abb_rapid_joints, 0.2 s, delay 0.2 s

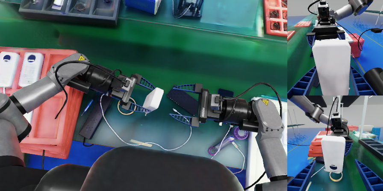R joints -15 -43 20 -76 44 -79 -20, 304 -91 257, 2 100 -1, 100 -2 0, 90. L joints -40 48 -53 -80 -37 -62 18, 302 -7 240, -22 -95 -22, -97 23 -1, 71. Camera 142 -3 948, 24 3 -97, 14 -99 0
T_ROB_R: MoveAbsJ [-15.1,-42.5,19.6,-75.6,43.8,-79.3,-20.3], vmax, fine, tool0;
T_ROB_R: g_MoveTo 89.7;
T_ROB_L: MoveAbsJ [-39.9,48.0,-53.2,-79.8,-37.5,-61.7,18.2], vmax, fine, tool0;
T_ROB_L: g_MoveTo 70.7;

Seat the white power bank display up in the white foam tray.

T_ROB_R: MoveAbsJ [-16.0,-44.8,23.1,-75.7,40.6,-77.5,-22.1], vmax, fine, tool0;
T_ROB_R: g_MoveTo 88.9;
T_ROB_L: MoveAbsJ [-30.7,48.9,-47.6,-85.3,-31.5,-57.5,22.4], vmax, fine, tool0;
T_ROB_L: g_MoveTo 29.6;
